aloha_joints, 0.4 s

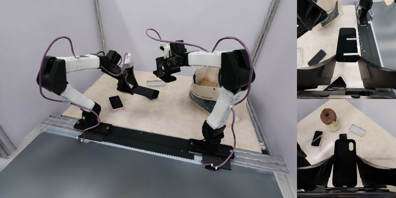R joints 43 82 65 -13 -1 -1, 314 -15 226, 61 60 -51, 69 -72 -2, 75. L joints -18 57 43 -41 62 53, 163 113 195, -2 -93 -38, -100 3 -2, 72. Camera -570 -147 668, 79 20 -57, 24 -97 0
[-0.306, 0.987, 0.750, -0.716, 1.087, 0.922, 0.83, 0.747, 1.434, 1.138, -0.229, -0.021, -0.013, 0.87]

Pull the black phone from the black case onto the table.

[-0.448, 1.045, 0.506, -0.224, 0.964, 0.673, 0.67, 0.823, 1.563, 1.102, -0.050, 0.332, 0.174, 0.70]
